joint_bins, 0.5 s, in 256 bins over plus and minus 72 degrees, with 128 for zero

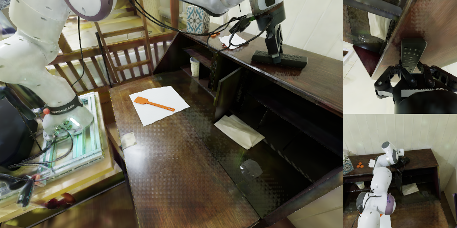R joints -23 49 6 -55 -29 126 54, 796 -364 278, 24 -44 -87, 87 49 0, 54. Camera 241 -650 523, 26 66 -71, 89 -44 -8

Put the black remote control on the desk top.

128 128 128 128 128 128 128 221
